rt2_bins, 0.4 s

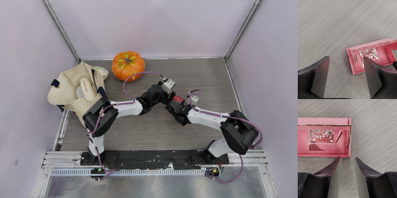R 254 -197 54, 63 -39 -67, -52 -85 1, 26. L 351 -96 119, 64 -68 -37, -73 -68 -1, 65. Camera -168 12 962, 50 1 -87, -1 -100 -2

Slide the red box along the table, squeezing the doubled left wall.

0 134 125 121 128 128 128 178 128 128 129 127 128 127 67
